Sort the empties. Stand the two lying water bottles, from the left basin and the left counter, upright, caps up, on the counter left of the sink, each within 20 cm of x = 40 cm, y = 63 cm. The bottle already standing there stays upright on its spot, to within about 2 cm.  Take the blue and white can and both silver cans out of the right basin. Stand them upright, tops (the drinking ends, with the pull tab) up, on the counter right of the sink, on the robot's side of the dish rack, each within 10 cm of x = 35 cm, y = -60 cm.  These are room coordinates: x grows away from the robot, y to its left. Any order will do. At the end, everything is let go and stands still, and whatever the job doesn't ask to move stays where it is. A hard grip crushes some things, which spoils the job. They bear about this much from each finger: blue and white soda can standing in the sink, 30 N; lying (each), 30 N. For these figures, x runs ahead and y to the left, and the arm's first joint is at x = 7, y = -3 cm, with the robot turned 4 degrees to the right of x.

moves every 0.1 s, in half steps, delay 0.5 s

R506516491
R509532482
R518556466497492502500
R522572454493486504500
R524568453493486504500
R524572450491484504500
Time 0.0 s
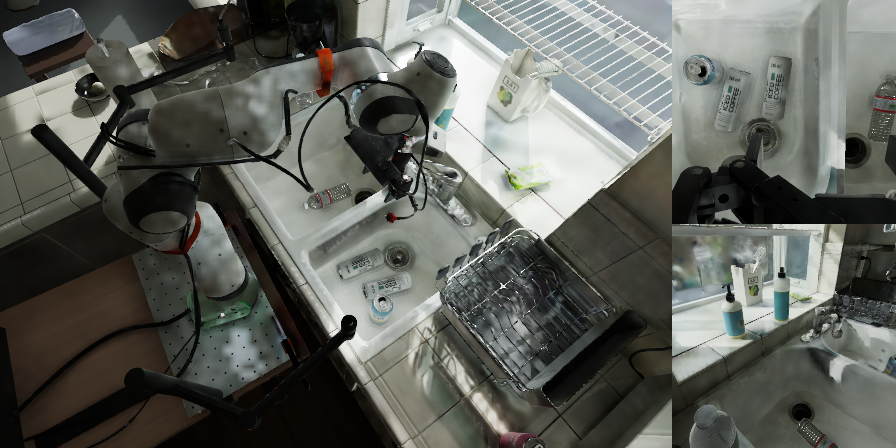C563 R526693374480598493447495585088e428627340

R525572447489480505500
R525578444489476505500
R520562455491480504500
R521564452491482504500
R522566449489480505500
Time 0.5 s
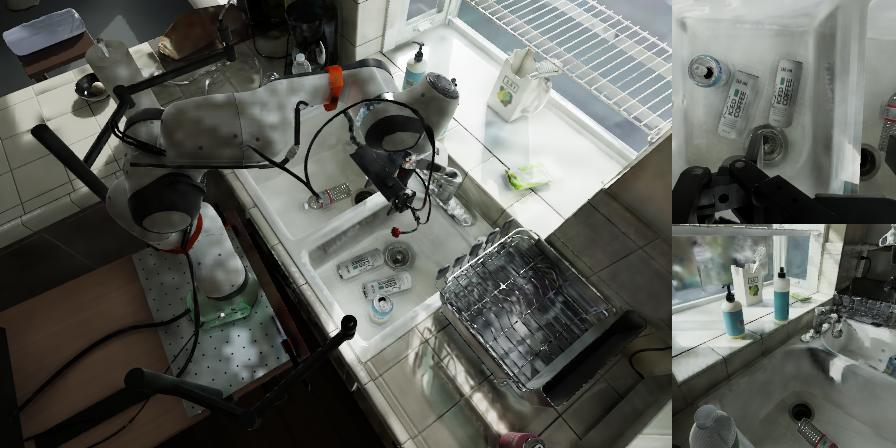C563 R529703369478597490443495582088e430627340

R524572446489478505500
R519560453491482504500
R521564452491482504500
R522566449489480505500
R525574444489476505500
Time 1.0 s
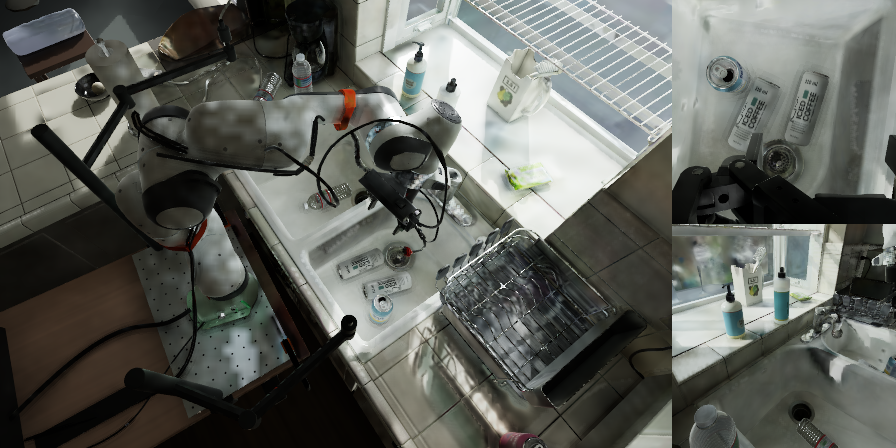C563 R532716361476595482434498575088e436628343

R521562452492480506500
R521564452492480506500
R522566449490478507500
R523572444487476506500
R519560453490480507500
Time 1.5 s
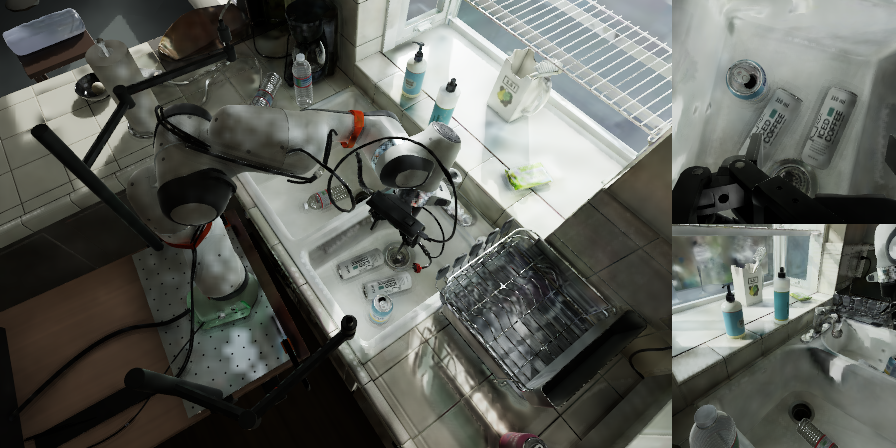C563 R535729354475593473426500567088e441629345

R519562453492480506500
R520560455492480506500
R518556454492482503500
R515552458492484503500
R512536468495488503500
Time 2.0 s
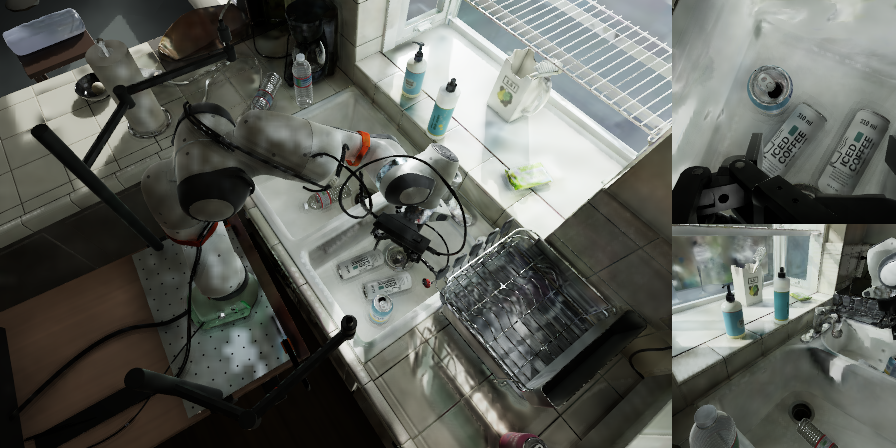C563 R539742346475590464418500557088e448631348

R508528473497490502500
R508522476498492501500
R506520477497492499500
R504518478497494499500
R504516478
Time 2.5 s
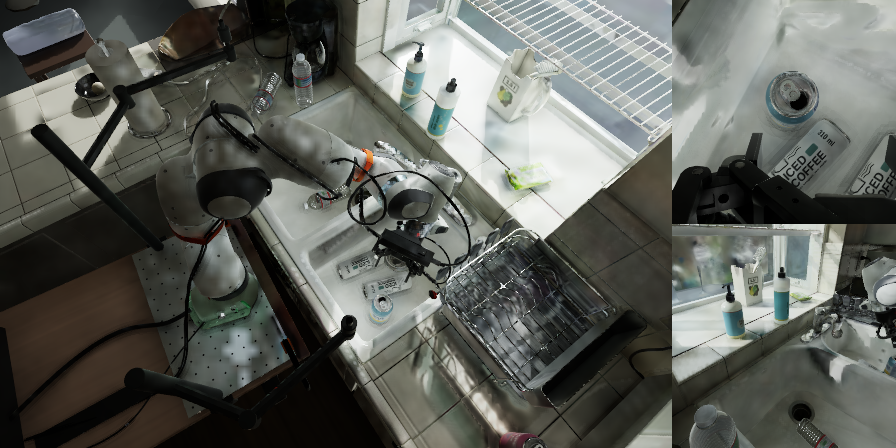C563 R541755339476587457412500548088e455634350

R504516478498494501500
R504516478
R504514481
R503508483
R506504487
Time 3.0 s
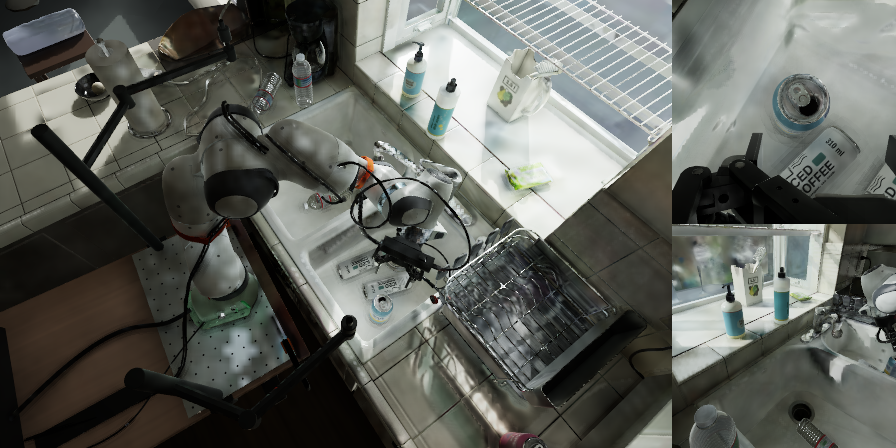C563 R541758337477587456411500546088e457635351

R504500488
R504498488
R504498488
R504498488
R503498491
